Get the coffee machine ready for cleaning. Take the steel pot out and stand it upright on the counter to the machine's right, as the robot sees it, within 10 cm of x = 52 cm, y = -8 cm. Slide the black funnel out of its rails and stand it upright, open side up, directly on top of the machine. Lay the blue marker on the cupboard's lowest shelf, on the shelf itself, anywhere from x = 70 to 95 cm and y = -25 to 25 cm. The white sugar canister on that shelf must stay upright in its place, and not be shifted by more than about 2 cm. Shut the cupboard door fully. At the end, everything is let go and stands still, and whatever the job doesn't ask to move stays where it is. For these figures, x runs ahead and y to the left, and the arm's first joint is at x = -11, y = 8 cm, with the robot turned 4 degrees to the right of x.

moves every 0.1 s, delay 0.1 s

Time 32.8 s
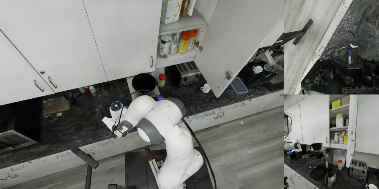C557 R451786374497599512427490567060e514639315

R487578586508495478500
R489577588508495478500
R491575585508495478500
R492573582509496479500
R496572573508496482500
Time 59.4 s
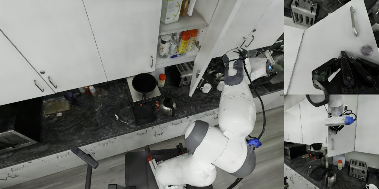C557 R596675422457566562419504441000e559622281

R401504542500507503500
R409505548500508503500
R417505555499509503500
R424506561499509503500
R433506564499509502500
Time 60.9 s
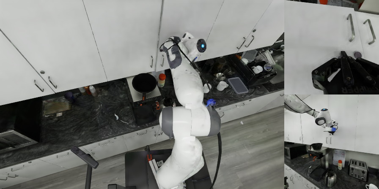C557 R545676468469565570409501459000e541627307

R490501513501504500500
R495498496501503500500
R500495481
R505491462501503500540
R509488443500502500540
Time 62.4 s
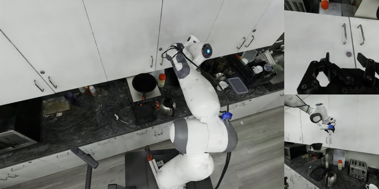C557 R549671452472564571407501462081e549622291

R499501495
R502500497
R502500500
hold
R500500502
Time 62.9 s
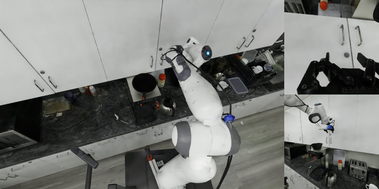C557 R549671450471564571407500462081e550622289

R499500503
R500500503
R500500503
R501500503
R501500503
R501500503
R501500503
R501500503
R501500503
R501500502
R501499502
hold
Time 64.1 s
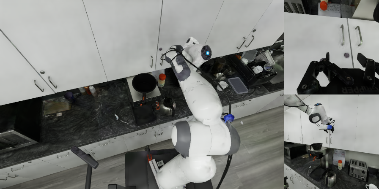C557 R548671451472564571407501462081e550622289

hold
hold
hold
hold
hold
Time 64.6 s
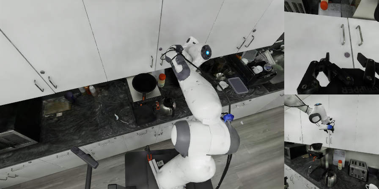C557 R549671451472564571407501462081e550622290

done
